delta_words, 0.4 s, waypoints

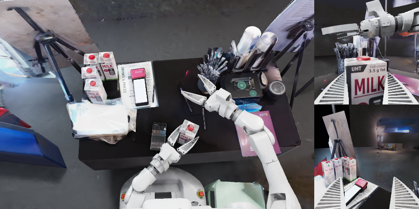R 152 1043 569, -71 16 68, 69 0 72, 108. L 144 1161 369, 69 -1 72, 72 0 -69, 83. Camera 1324, -1 91 41, 100 1 0

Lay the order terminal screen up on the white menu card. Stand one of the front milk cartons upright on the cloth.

R right 9 up 6 near 3 tipaway 1 ccw 1 tipleft 1 open 2 L right 10 down 6 near 1 tipaway 1 close 40
